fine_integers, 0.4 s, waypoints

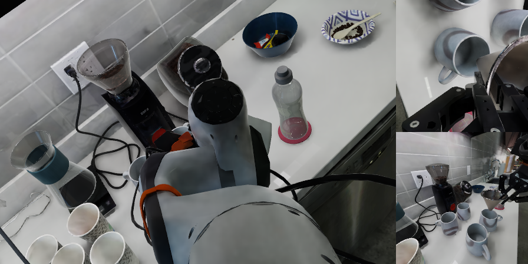R 411 273 189, 32 31 -90, 64 63 44, 15. Camera -1 -1 846, 54 39 -75, 23 -92 -31
41109,27347,18873,11163,26699,6196,1480

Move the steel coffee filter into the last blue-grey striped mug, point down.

39169,29095,19224,9227,27718,6531,0
